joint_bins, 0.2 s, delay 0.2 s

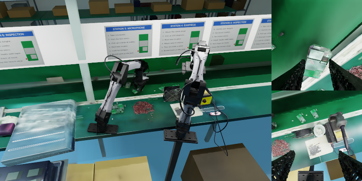R joints -14 77 99 -84 -6 -11, 277 -301 303, 47 0 -88, -2 -100 -1, 94. L joints -27 135 117 -72 0 9, 407 53 39, -1 1 -100, -58 -81 0, 51. Camera -668 -41 902, 77 9 -63, 11 -99 0

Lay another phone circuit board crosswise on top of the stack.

128 128 128 128 128 128 255 133 80 66 138 129 65 96
